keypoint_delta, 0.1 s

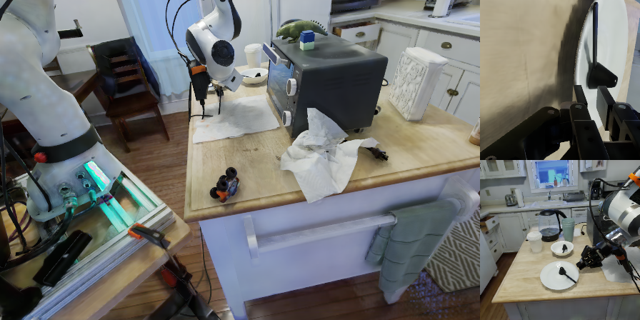R -144 349 992, -22 54 81, -14 -84 52, 17. Camera 390, -7 61 79, 99 11 0

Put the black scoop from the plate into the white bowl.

R493448494504513489500508496
